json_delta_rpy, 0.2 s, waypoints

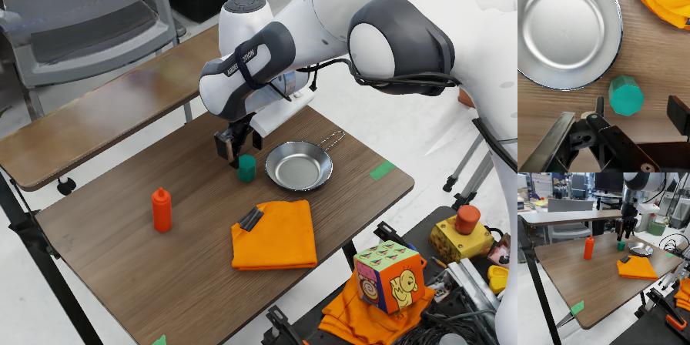R 657 -43 67, -1 2 -100, -17 98 2, 66. Camera -71 518 1030, 52 -42 -74, -63 -77 0

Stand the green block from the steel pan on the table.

{"arm": {"position": {"x": 3.8, "y": -4.2, "z": -21.9}, "rotation": {"roll": -0.8, "pitch": -0.7, "yaw": 14.1}}}
